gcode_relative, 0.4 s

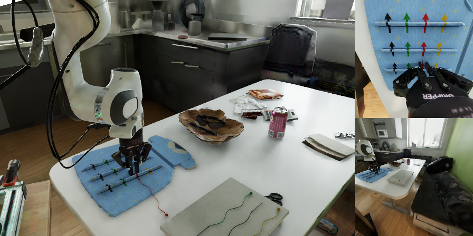R 403 228 20, 0 0 -100, 97 25 0, 20. Camera 277 -510 572, 32 84 -44, 93 -36 0

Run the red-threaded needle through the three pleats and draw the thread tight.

G91 G1 X0.0 Y0.0 Z0.0 A-0.1 B-0.1 C0.2 S0.0
